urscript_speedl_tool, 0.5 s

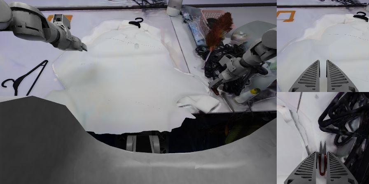R 502 634 414, -3 99 10, 96 0 26, 32. L -326 439 547, -1 78 62, 100 0 2, 21. Base. Head 0 60. Camera 653, 0 87 50, 100 1 0

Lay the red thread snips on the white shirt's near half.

speedl(in_tool([-0.008, -0.001, 0.004, 0.01, -0.02, 0.00]), a=5) # right
rq_move(233) # right
speedl(in_tool([0.000, 0.000, 0.000, 0.00, 0.00, 0.00]), a=5) # left
rq_move(208) # left
set_base([0.000, 0.000, 0.000])
set_head([0.00, 0.00])
